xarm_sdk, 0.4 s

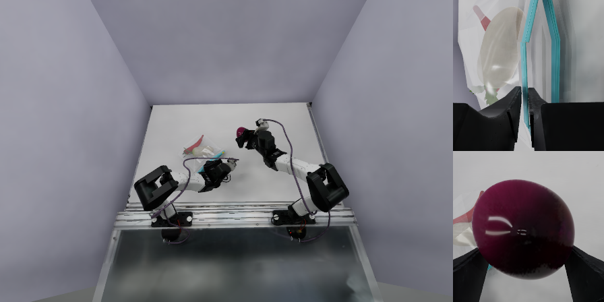R 378 -68 160, 83 46 -32, 29 -85 -45, 75. L 288 124 61, 87 5 -49, -43 -40 -81, 9. Camera -152 13 951, 50 1 -87, -1 -100 -2
right.set_servo_cartesian([378.2, -68.2, 160.4, -125.8, -56.3, -30.2])
right.set_gripper_position(718)
left.set_servo_cartesian([288.1, 124.0, 61.1, -120.9, -19.0, -75.6])
left.set_gripper_position(83)

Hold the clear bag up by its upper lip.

right.set_gripper_position(528)
left.set_servo_cartesian([287.5, 124.0, 59.1, -121.2, -18.7, -75.7])
left.set_gripper_position(0)
